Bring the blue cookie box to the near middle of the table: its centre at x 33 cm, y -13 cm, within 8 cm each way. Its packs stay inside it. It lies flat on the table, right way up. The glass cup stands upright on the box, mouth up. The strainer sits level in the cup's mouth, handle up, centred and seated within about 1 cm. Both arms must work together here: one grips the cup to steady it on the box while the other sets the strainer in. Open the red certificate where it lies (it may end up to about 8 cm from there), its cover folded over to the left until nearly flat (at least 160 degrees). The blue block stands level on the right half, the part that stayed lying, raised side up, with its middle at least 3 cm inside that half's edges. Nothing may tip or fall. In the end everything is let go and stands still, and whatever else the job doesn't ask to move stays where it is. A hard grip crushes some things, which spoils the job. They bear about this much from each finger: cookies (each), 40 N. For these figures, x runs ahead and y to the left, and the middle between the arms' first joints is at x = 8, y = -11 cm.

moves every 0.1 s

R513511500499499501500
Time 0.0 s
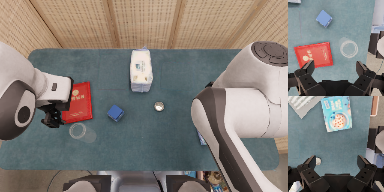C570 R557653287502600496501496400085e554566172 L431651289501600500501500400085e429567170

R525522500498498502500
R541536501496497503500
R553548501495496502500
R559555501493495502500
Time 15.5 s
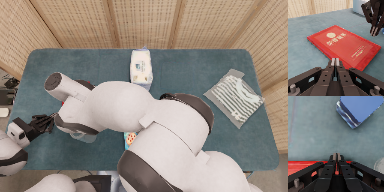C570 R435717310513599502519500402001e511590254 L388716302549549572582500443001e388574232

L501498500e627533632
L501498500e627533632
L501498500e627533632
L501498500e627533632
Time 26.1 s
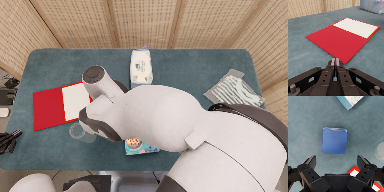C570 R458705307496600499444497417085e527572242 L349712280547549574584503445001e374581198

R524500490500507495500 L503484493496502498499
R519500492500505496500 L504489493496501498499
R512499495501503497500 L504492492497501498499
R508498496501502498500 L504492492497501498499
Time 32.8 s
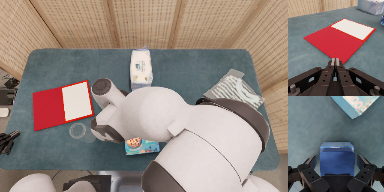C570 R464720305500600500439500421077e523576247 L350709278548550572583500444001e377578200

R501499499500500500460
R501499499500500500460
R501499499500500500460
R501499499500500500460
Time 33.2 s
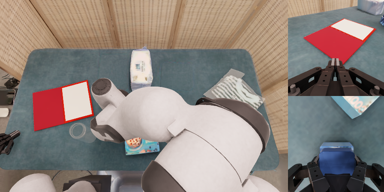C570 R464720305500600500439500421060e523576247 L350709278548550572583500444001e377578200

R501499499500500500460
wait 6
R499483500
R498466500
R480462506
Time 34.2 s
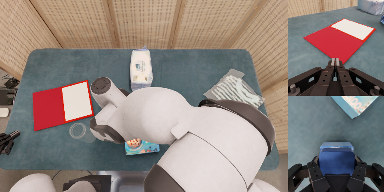C570 R464716305500600501439501421060e524575245 L350709278548550572583501444001e377578200

R461463510
R441475514
R426489518
R420501521
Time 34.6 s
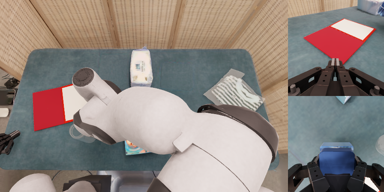C570 R450704309500600503439502421060e522575243 L350709278548550572583501444001e377578200

R419511525497500500490
R423516527497500499490
R427516528497500499490
R433514527
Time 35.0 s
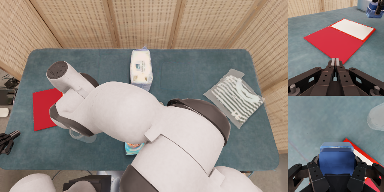C570 R430705314500600502439501420060e512584248 L350709278548550572583501444001e377578200

R437512526
R444514523
R449518520
R463526515
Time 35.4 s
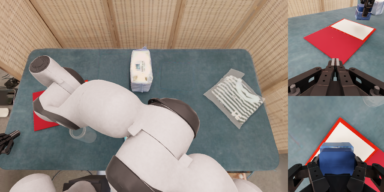C570 R417706319500600501439501420060e505594252 L350709278548550572583501444001e377578200

R474533512
R485534509
R491532507
R493524506
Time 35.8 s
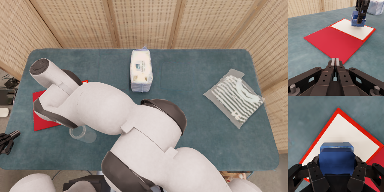C570 R413714320501600500439500420060e501603255 L350709278548550572583501444001e377578200

R492518505
R492514505
R492512505
R492511505
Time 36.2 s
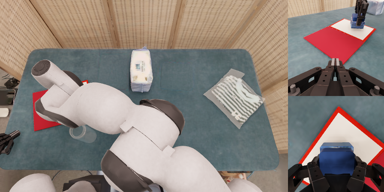C570 R413716320501600500439500421060e500605256 L350709278548550572583501444001e377578200

R492510505
R492510504
R492509504
R492509504
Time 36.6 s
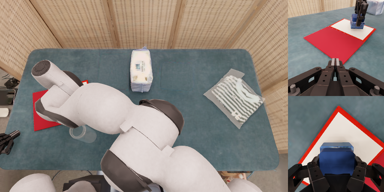C570 R412717321501600500439500420060e500606256 L350709278548550572583501444001e377578200

R493508504
R495506504
R497504503
hold
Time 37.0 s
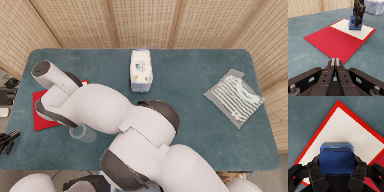C570 R411719322500600500439500421060e499608256 L350709278548550572583501444001e377578200

hold
R501500499
R502500498
R502500498
R502500498
R502500498
R502500498
R502500498
R502500498
R502500498
R502500498
R502500498
R502500498
R502500498
R502500498
R502500498
R502500498499500500525 L515495500501507498540
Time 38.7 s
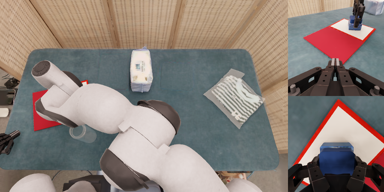C570 R411719322500600500439500421060e499608256 L350709278548550572583501444002e377578200

R501500499499500500525 L531490500501514496540
R501500499500500500525 L547485500502522494540
R500499500500500500520 L555483497502527494540
R498479502500500501507 L558482496501529494540
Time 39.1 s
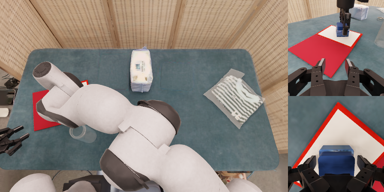C570 R412720321501600499439500420085e499607256 L362705280563544564571499430048e377577201

R497460503 L558481494501529494540e503496507
R510447502500498501460 L558481493500530494531e503497507
R526442499499496500460 L557481492500530494518
R551454495499492500460 L556481491499529493506
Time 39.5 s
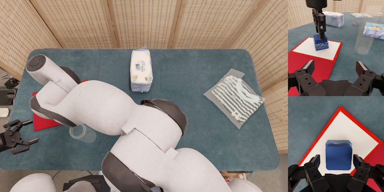C570 R413707323500600502441501419061e502600254 L380699281581538545549500413085e378577203

R571467493498489500465 L555482490499529493500
R583479490498488500481 L554484490498528494500
R586485489498487501490 L552485491498528494500
R584488486498486502500 L547486491498526495500e495504509
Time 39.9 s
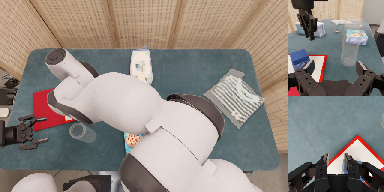C570 R437701323503600501451502413034e514585251 L396694280592532523525500403085e378576207

R581487485498486503500 L542488490498525496500e494505507
R578488484498486503500 L535489490499522496500
R576489485499486503500 L530491491499519495500
R575492486499486503500 L525494492498516495500
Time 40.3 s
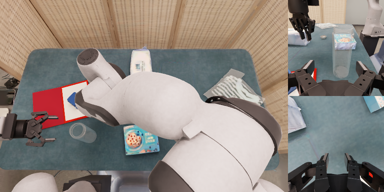C570 R462700321503600500465501407034e527574246 L408690280595530505505502400085e379576210

R573495487499486504500 L521496492498514495500
R571498488499487504500 L516498493498512496500
R570501490500487503500 L511498493497510497500
R565502492500488503500 L505500493497508497500
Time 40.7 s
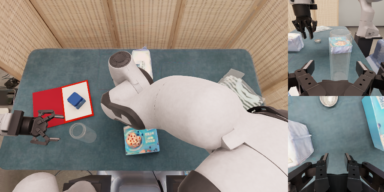C570 R486701318503600499478500403034e537567240 L414689280596528497496503400085e378577212

R561504494500488503500 L501500493497506498500
R555504496501489503500 L499501493497505498500
R550504497501490503500 L498501493497504498500
R544503498501491503500 L498501493497504498500
